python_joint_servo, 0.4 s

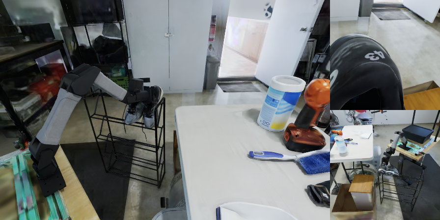R joints 9 134 85 30 -4 -15, 617 99 -44, 92 21 -32, 29 -93 22, 37. Camera 70 -602 448, 57 63 -53, 73 -68 -2
arm.servo_j([0.159, 2.335, 1.477, 0.528, -0.064, -0.255])
arm.gripper.move(0.037)

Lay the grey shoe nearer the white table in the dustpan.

arm.servo_j([0.157, 2.424, 1.616, 0.494, -0.077, -0.256])
